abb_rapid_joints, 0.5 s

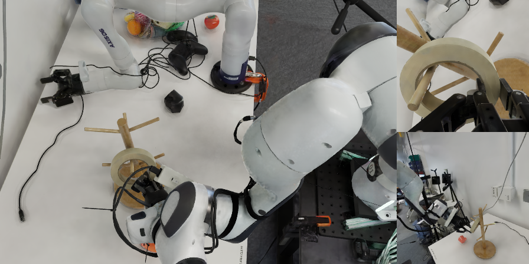R joints 32 34 -8 -113 -72 123 12, 621 79 176, 42 -73 -53, -75 4 -66, 22. Camera 441 471 1066, 7 -52 -85, -99 -13 0
MoveAbsJ [31.7,34.3,-8.1,-113.2,-71.6,123.0,11.9], vmax, fine, tool0;
g_MoveTo 22.0;

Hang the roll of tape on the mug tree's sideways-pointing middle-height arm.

MoveAbsJ [31.7,34.1,-8.1,-113.4,-71.6,123.0,11.9], vmax, fine, tool0;
g_MoveTo 50.5;
